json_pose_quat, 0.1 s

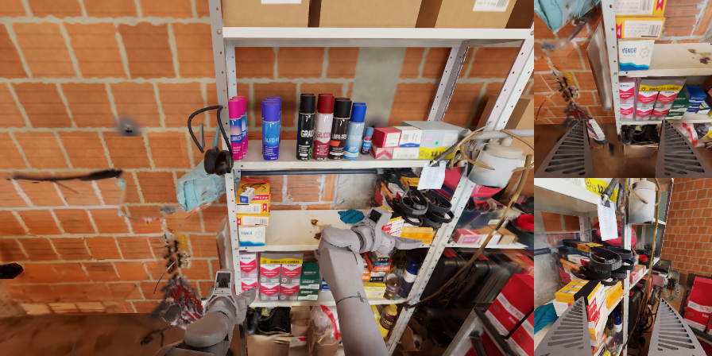R 461 -423 195, 46 -85 -26, -88 -48 0, 119. L 342 130 59, 78 0 -62, -1 -100 -1, 119. Base. Camera -110 26 685, 89 0 -45, 0 -100 0
{"right": {"position": [0.461, -0.423, 0.195], "rotation": [0.310, 0.683, -0.404, 0.523], "gripper": 0.119}, "left": {"position": [0.342, 0.130, 0.059], "rotation": [0.003, -0.901, 0.006, -0.434], "gripper": 0.119}, "base": [0.000, 0.000, 0.000]}

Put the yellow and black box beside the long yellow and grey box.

{"right": {"rotation": [0.309, 0.684, -0.404, 0.523]}, "base": [0.008, 0.006, 0.000]}
